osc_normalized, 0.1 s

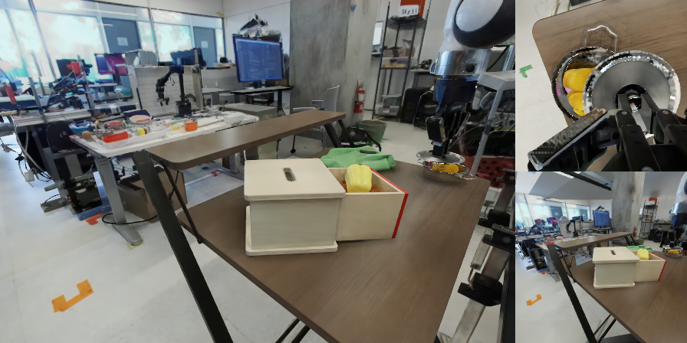R 489 -156 83, -2 0 -100, 24 97 -1, 17. Camera 365 560 283, 68 -62 -39, -68 -73 -3

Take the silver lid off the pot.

[0.003, 0.089, -0.003, -0.001, 0.001, -0.072, 1.00]
